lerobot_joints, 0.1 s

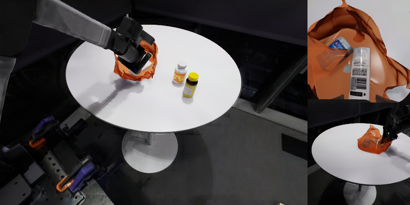R joints 0 128 90 -8 -11 9, 549 36 46, 69 19 -70, 1 -97 -25, 60. Camera 133 -361 472, 55 36 -75, 60 -80 5
{"j1.pos": -0.3, "j2.pos": 128.5, "j3.pos": 90.1, "j4.pos": -7.5, "j5.pos": -10.9, "j6.pos": 9.4, "grip.pos": 81}

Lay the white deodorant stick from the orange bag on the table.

{"j1.pos": -0.2, "j2.pos": 131.5, "j3.pos": 90.8, "j4.pos": -4.2, "j5.pos": -11.1, "j6.pos": 10.1, "grip.pos": 81}
